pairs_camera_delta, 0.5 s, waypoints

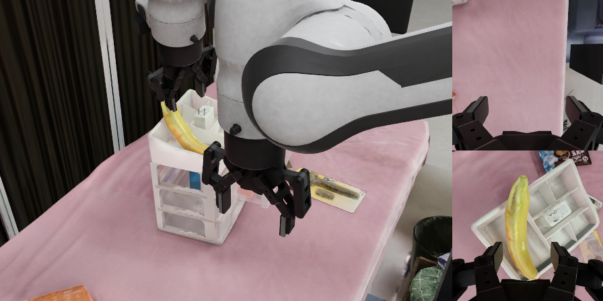R -75 -102 917, 1 60 80, 81 -47 35, 54. L 38 91 661, 2 82 57, 86 27 -43, 85. Camera 760, -1 -82 -57

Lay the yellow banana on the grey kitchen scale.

R: position x=-19 y=+37 z=+43 rotation rx=-7.7 ry=-3.1 rz=-2.1 grip=+1
